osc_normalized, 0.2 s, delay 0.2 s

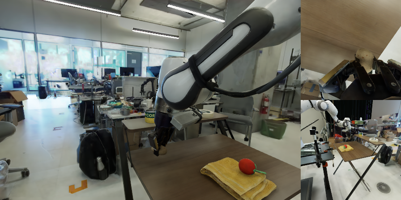R 718 279 79, 13 5 -99, -41 91 -1, 30. Camera 264 527 367, 90 -40 -18, -40 -92 4

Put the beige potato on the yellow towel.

[0.002, 0.001, 0.003, 0.000, 0.000, 0.000, 1.00]
